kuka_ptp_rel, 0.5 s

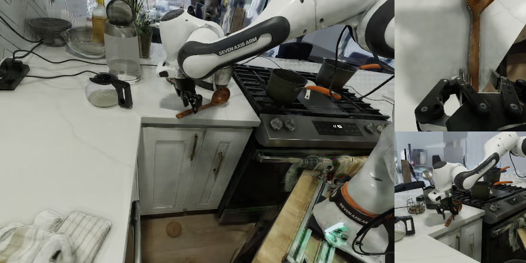R joints 12 26 5 -94 -21 111 -58, 627 108 27, -7 -33 -94, -99 12 3, 50. Camera 222 624 444, 44 -64 -63, -74 -66 16

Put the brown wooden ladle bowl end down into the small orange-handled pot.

PTP_REL {A1 0.18, A2 -0.01, A3 -0.20, A4 -0.20, A5 -0.11, A6 0.29, A7 0.26}
